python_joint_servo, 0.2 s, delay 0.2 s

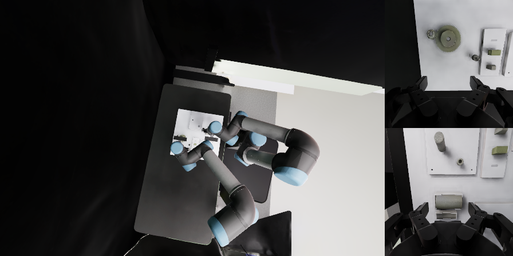R joints -206 -103 147 -134 -90 -116, 316 -251 56, 0 0 -100, 100 1 0, 80. L joints -225 -63 98 -125 -90 45, 526 -89 68, -1 0 -100, -100 0 1, 85. Camera 434 -82 1293, 2 -14 -99, -99 -16 0
right.servo_j([-3.587, -1.792, 2.568, -2.347, -1.571, -2.022])
right.gripper.move(0.080)
left.servo_j([-3.930, -1.101, 1.717, -2.182, -1.572, 0.784])
left.gripper.move(0.085)

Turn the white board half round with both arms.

right.servo_j([-3.587, -1.673, 2.619, -2.516, -1.571, -2.022])
right.gripper.move(0.079)
left.servo_j([-3.957, -1.075, 1.802, -2.297, -1.572, 0.756])
